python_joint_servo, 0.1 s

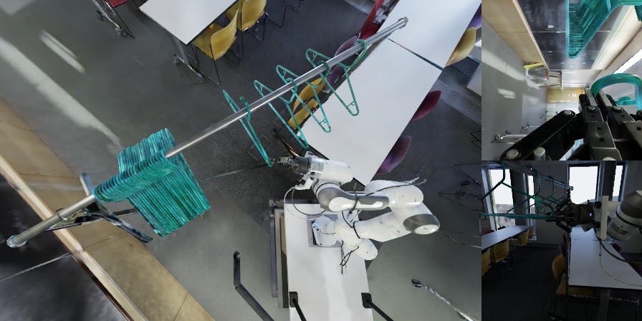R joints -46 47 116 -123 16 186 34, 540 -404 673, 98 -17 -5, 4 -2 100, 6. Camera 665 -274 1329, 0 -19 -98, -100 -1 0
arm.servo_j([-0.799, 0.816, 2.032, -2.138, 0.282, 3.245, 0.586])
arm.gripper.move(0.006)

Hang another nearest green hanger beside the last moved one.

arm.servo_j([-0.870, 0.979, 2.055, -2.202, 0.228, 3.196, 0.504])
arm.gripper.move(0.000)
